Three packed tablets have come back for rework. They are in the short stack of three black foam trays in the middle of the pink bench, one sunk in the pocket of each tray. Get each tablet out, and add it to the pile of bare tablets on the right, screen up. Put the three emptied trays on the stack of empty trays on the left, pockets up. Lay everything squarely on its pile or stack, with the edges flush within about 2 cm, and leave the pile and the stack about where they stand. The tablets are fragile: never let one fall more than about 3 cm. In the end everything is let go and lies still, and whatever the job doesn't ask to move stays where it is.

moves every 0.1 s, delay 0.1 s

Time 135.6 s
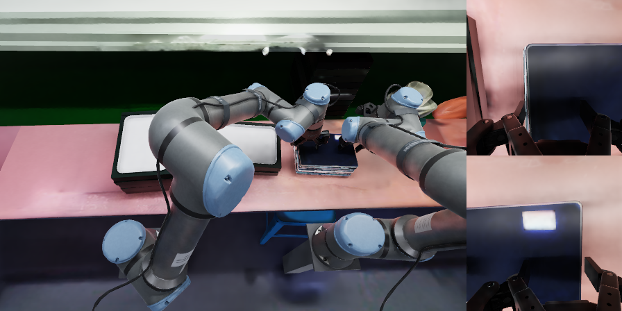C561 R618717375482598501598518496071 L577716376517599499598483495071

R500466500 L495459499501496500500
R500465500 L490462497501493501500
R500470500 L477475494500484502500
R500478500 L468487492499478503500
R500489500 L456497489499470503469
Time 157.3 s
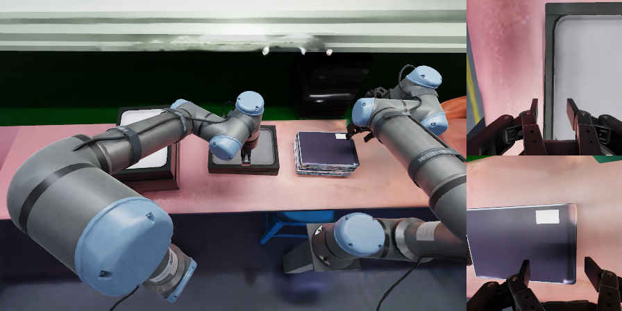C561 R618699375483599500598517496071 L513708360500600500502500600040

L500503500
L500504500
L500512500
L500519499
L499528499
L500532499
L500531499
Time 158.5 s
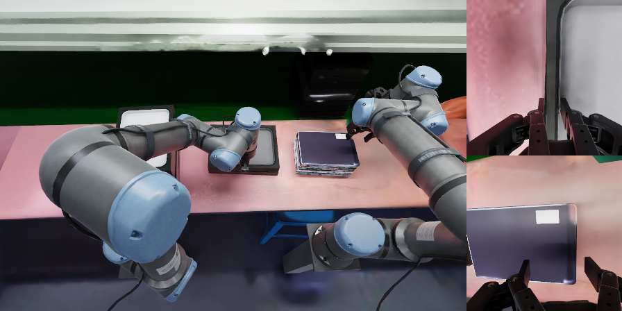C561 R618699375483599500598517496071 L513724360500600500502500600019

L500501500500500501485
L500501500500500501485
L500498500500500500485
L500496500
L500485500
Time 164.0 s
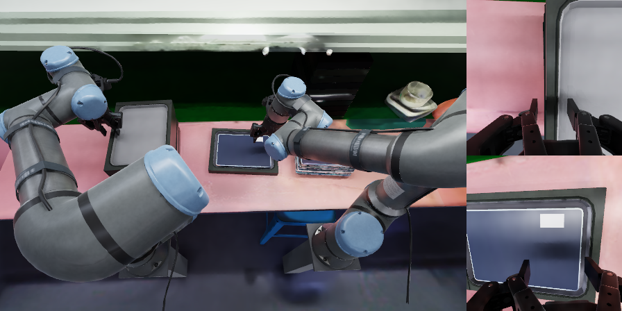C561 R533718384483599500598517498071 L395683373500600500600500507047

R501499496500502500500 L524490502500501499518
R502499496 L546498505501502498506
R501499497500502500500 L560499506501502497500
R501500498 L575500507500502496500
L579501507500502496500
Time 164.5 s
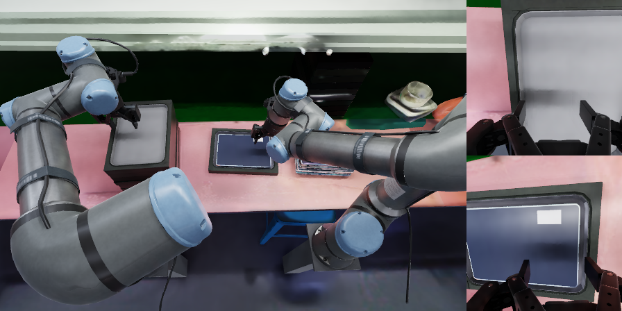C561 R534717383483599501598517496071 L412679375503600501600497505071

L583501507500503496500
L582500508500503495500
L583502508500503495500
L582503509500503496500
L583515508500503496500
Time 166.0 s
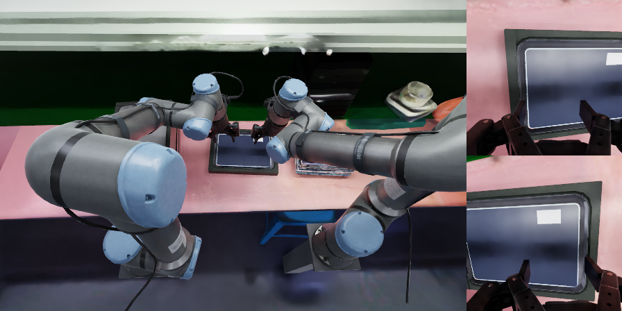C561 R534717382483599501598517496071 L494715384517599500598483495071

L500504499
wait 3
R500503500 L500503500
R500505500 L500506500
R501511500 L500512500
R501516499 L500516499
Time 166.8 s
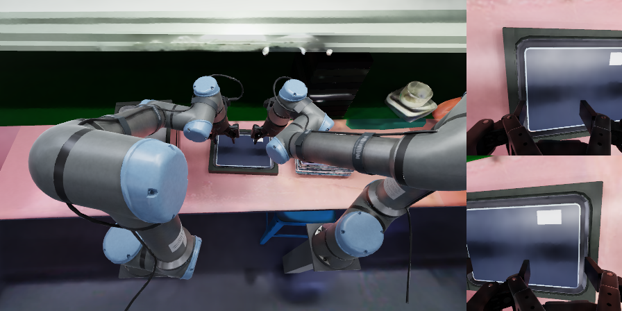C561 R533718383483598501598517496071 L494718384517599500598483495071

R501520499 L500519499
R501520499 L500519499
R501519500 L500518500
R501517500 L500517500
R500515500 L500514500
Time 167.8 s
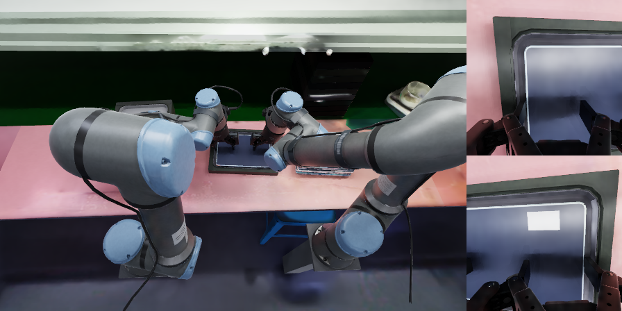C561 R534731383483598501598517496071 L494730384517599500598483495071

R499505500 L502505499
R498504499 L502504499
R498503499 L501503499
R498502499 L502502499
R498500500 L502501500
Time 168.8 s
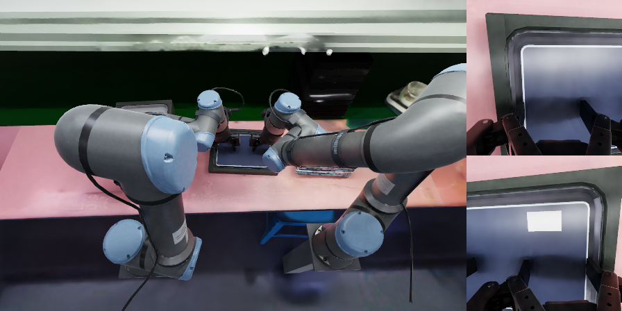C561 R533732382484599501599516495071 L495732384517599499598483495071

R496485501 L503485501
R496485501 L503484501
R496487501 L503486500
R496489501 L503489500
R496493501 L503494500
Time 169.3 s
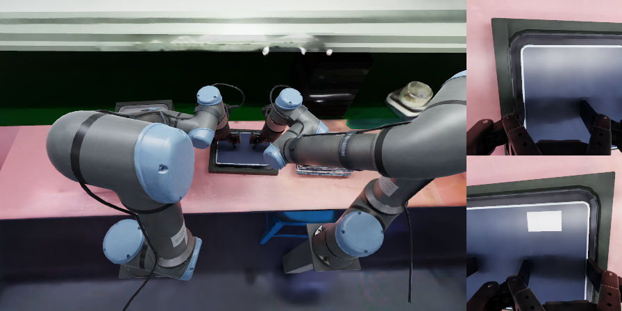C561 R533727382484599501599516495071 L495727384516599499599483495071

R496495501 L503496501
R496498501 L503498501
R496498501 L503498501
R496498501 L503498500
R496498501 L503498500
R496498501 L503498500
R496498501 L503498500
R496498501 L503498500
R496498501 L503498500
R496498501 L503498500
R496498501 L503498500
R496498501 L503498500
R496495501 L503495500
R496492501 L503492500
R503478500 L510478500
R510467500 L517467499
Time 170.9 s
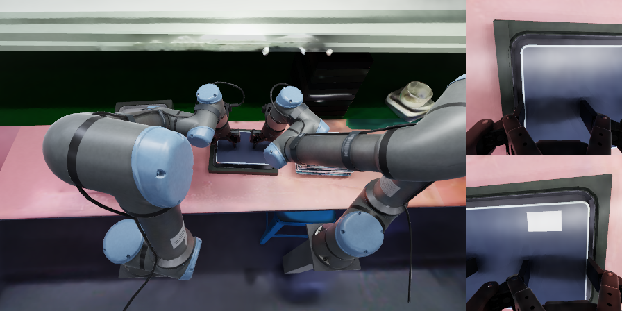C561 R533725382484599501599516495071 L495725384516599499599484495071

R528456498 L535457498
R539455497 L546456496
R555465495 L562466494
R561478494 L568477493
R567491493 L574491492
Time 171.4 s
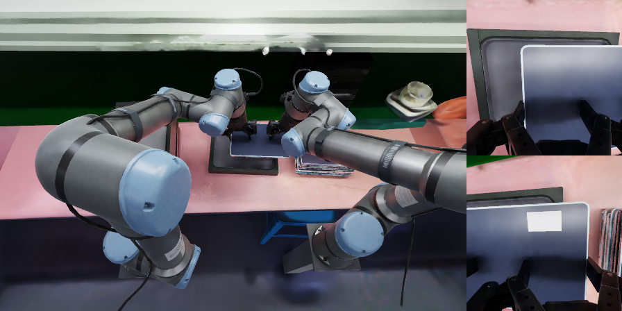C561 R551709381484599501599516495071 L513709383516599499599484495071

R568496492 L574495492
R568499492 L574499492
R568499492 L575499492
R568499493 L574499492
R567499492 L574499492
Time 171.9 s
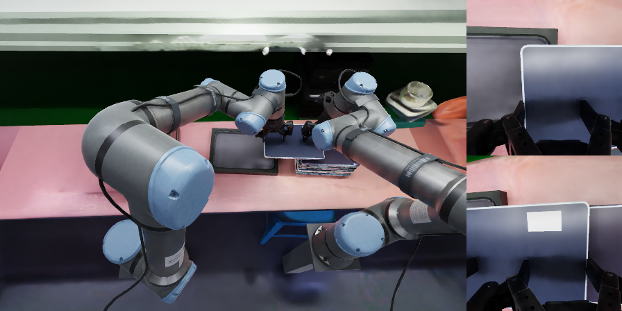C561 R583707378484599501599516495071 L545708380516599499599484495071

R565500493 L572499492
R562499494 L569500492
R550504496 L557503493500499499500
R539508496 L545507494
R520510498 L527509497
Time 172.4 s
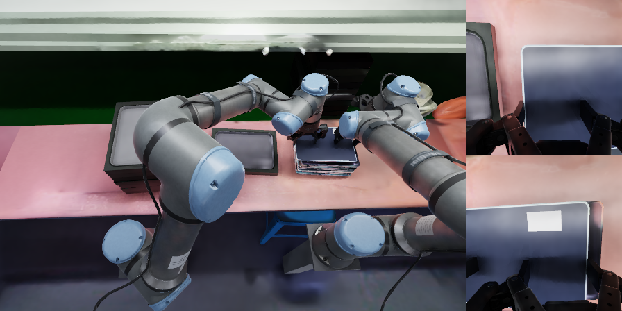C561 R612708375484599501599516495071 L574709377516599499599484496071

R510509500 L517508498
R500507501 L507506499
R499507500 L505504499
R497504500 L504501499
R497502500 L504501499
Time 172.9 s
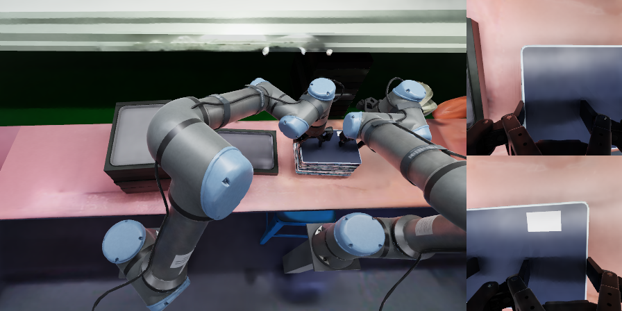C561 R616711375484599501599516496071 L578712377516599499599484496071

R498501500 L503500499
R498502499 L502499499
R501503499 L500499499
R503503499 L497499499
R504502500 L496499499
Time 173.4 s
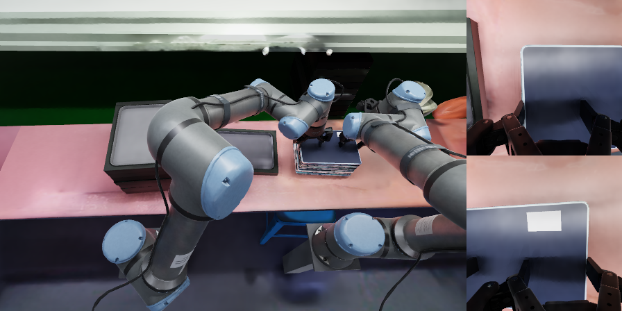C561 R617712375483599501598517496071 L578713377517599499599483496071

R505501500 L494498501
R503500501 L497498501
L498498501
hold
hold
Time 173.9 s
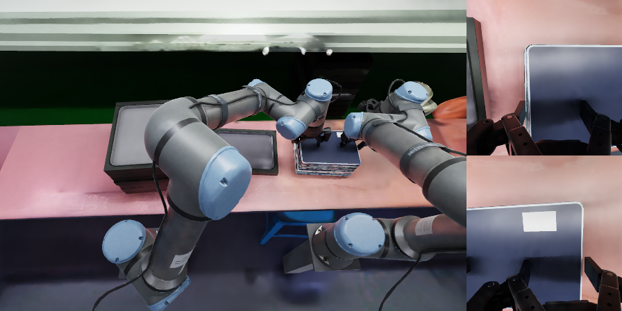C561 R618713375483599501598517496071 L577712377517599499598483496071

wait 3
R500498500 L500496500
R500496500 L500492500
R500485500 L500480500
R500476500 L500471500
R500466500 L496474499500497500500
R500464500 L491483498500493501500
R500469500 L478494495500484502500
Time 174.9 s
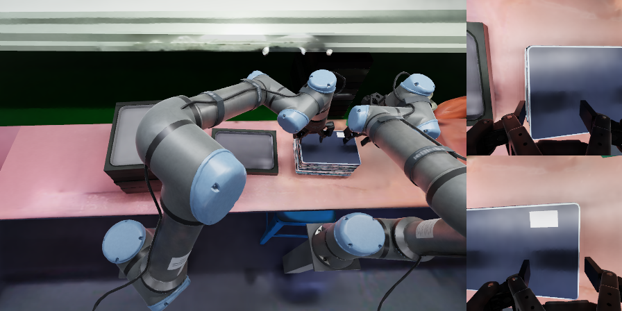C561 R618704375483599501598517496071 L576703376517599500598483498071

R500477500 L468498492500478503500
R500488500 L456500489499470503469
R500494500 L452499489499467504469
L449500488499464504470
L449500488499465504485
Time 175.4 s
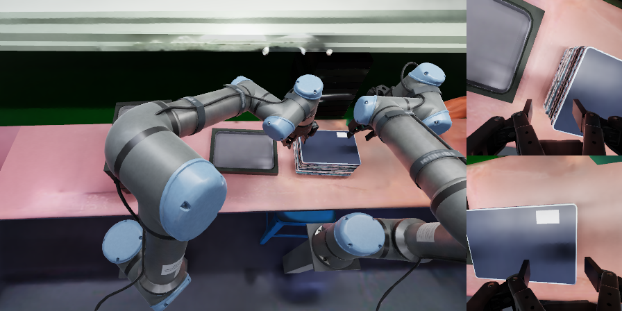C561 R618696375483599501598517496071 L559702372512599504592488537047

L449503487498464503500
L448505488497464503500
L448512487497464503500
L448516488497465503500
L449521487497465502500
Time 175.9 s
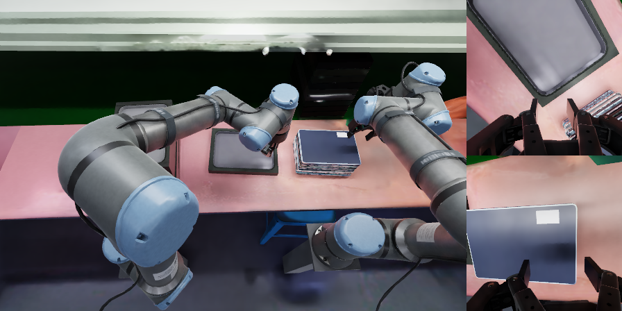C561 R618696375483599501598517496071 L536705366504600505558494581040

L450523488497465502500
L455522488497468501500
L461520490497472501500
L473513493498481500500
L482509496498487500500
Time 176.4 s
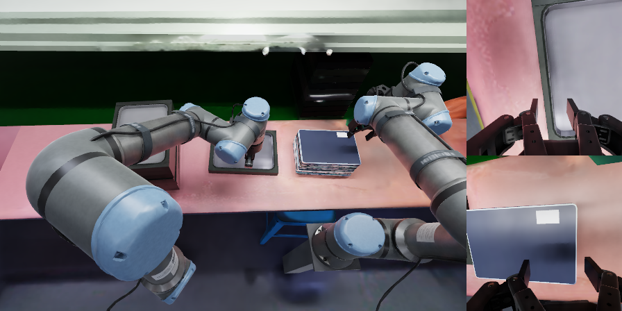C561 R618696375483599501598517496071 L516714360500600501513499599040

L493504498499495500500
L497502499
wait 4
L500502500
L500504500
L500512500
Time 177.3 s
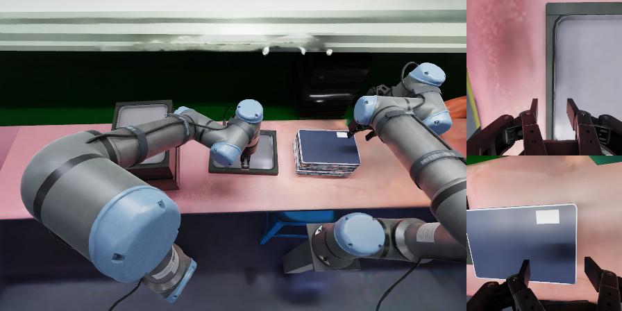C561 R618696375483599501598517496071 L513716360500600500505500600040

L499519499
L499528499
L499532499
L500531499
L500527500
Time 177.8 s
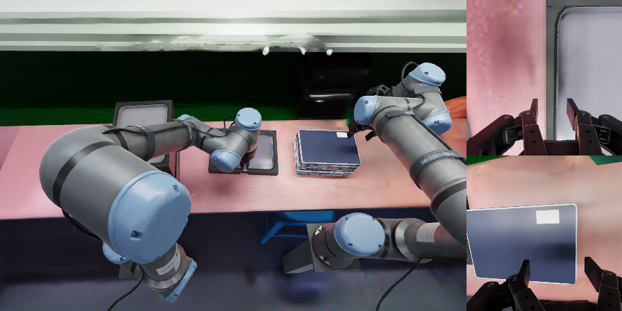C561 R618696375483599501598517496071 L513726359500600500505500600040

L500517500500499500461
L500510500500499500461
L500503499500499500462
L500502500500500500477
L499502500500500500485
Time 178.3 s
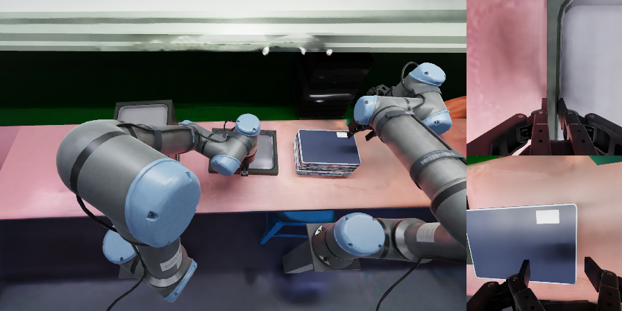C561 R618696375483599501598517496071 L513731359500600500504500600015

L499502500500500500485
L499499499500500500485
L499496499
L499486499
L500477501
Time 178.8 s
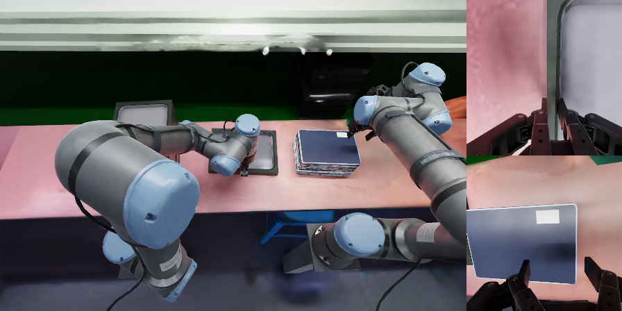C561 R618696375483599501598517496071 L512731359500600500505500600015

L501474502
L501478501
L500488501
L500494501
hold
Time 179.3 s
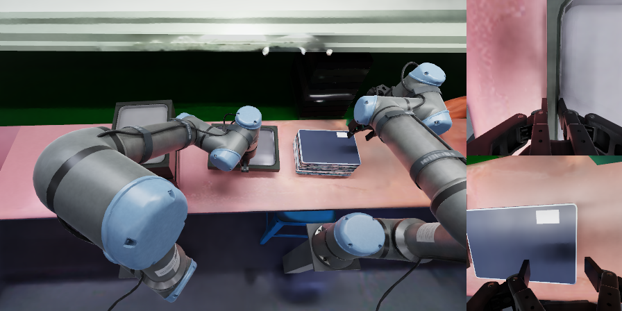C561 R618696375483599501598517496071 L513722359500600500505500600016

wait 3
L500497501
L500495500
L500481500
L500470500
L500449501
L500438500
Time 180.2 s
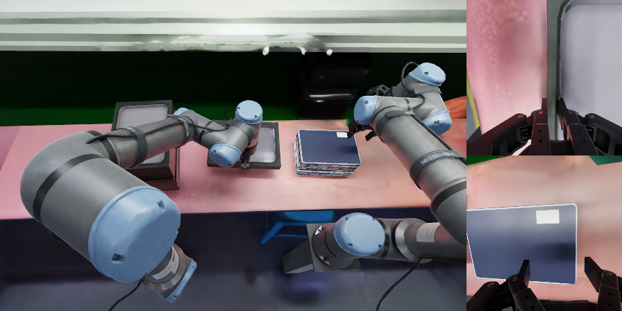C561 R618696375483599501598517496071 L512714359500600500505500600016

L490427500500504500490
L480426499500507500490
L454432500500515500490
L436439500500520500490
L413459502500528500490
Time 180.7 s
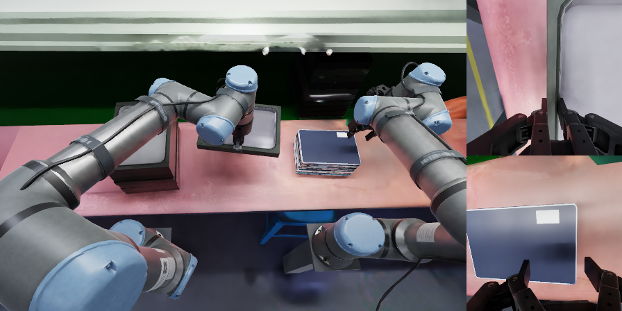C561 R618696375483599501598517496071 L502683359500600500517500599016

L405473503500531500490
L399489506500534500490
L400495508500533500490
L401501511500533500490
L403501513500533500490
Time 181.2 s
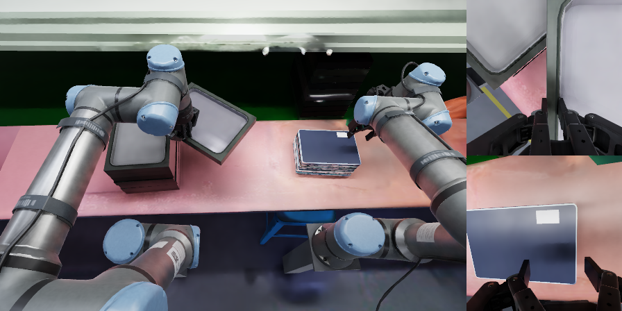C561 R618696375483599501598517496071 L459673361500600500562500579016

L406501515500534500490
L408501516500534500490
L412501518500533500490
L415500521500533500490
L429503519500529500490
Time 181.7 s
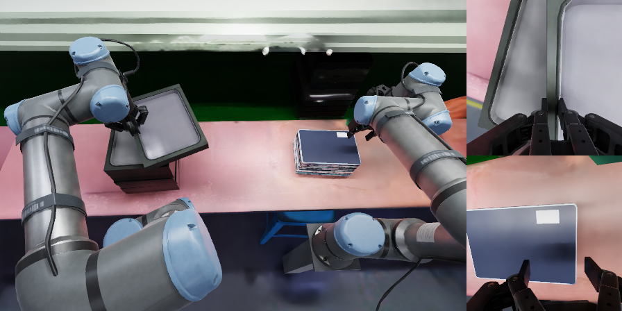C561 R618696375483599501598517496071 L416674368500600500593500537016

L440506517500525500490
L462511511500515500490
L476514507500510500490
L492513502500503500490
L497510501
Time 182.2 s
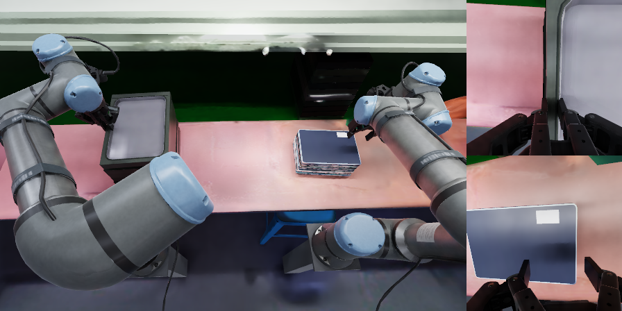C561 R618696375483599501598517496071 L395677373500600500600500508016

L500506500
L500506500
L500504500
L500503500
L500503500500500500524
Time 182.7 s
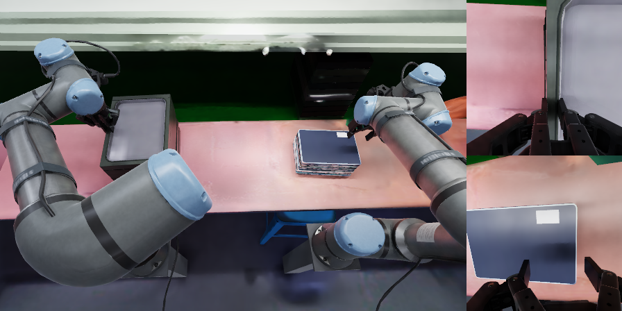C561 R618696375483599501598517496071 L395679373500600500600500508016

L500504500500500500524
L500503500500500500524
L501502500499500499515
hold
hold
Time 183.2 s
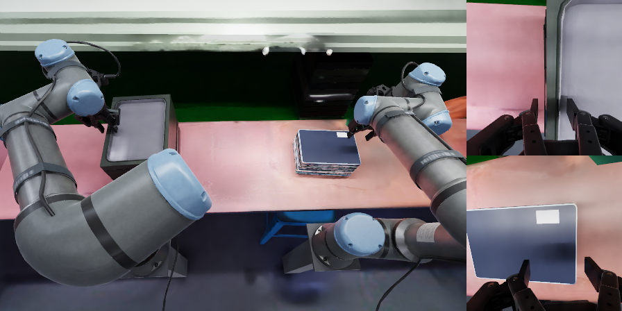C561 R618696375483599501598517496071 L395680373500600500600500508040

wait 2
L500497500
L500494500
L500479500500500500531
L500466500501500500531
L500455500501500501530
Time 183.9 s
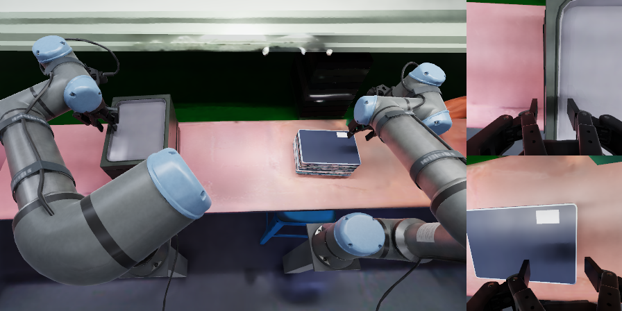C561 R618696375483599501598517496071 L395676373500600500600500507047

L500454500500500500518
L500465500500501500506
L499477500
L500492500
L499496500
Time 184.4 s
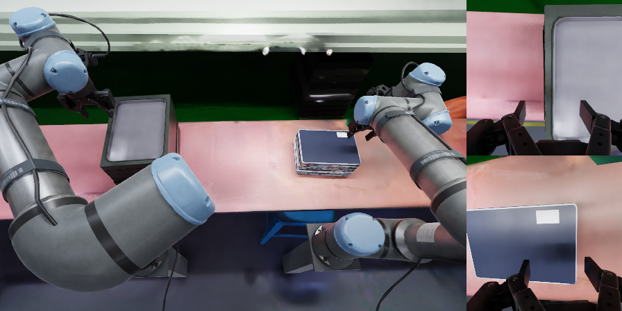C561 R618696375483599501598517496071 L395661373500600500600500507071

hold
hold
hold
hold
hold
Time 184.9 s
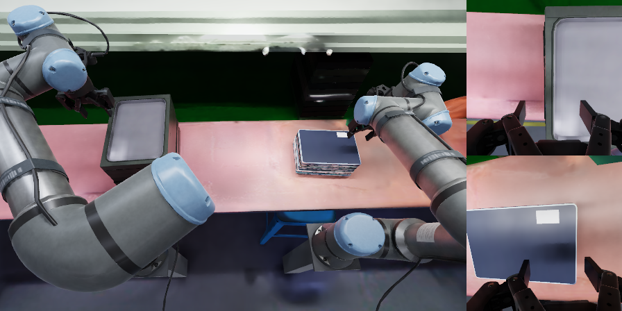C561 R618696375483599501598517496071 L395660373500600500600500507071

hold
hold
hold
hold
hold
